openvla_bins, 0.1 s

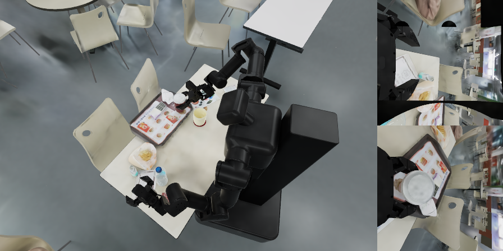R -77 -154 1544, -77 31 56, 4 -85 53, 76. L -300 333 1203, -67 -8 74, 54 -73 42, 108. Camera 1312, 0 -53 -85

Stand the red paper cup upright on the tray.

128 129 129 128 128 128 175 128 128 128 128 128 128 255
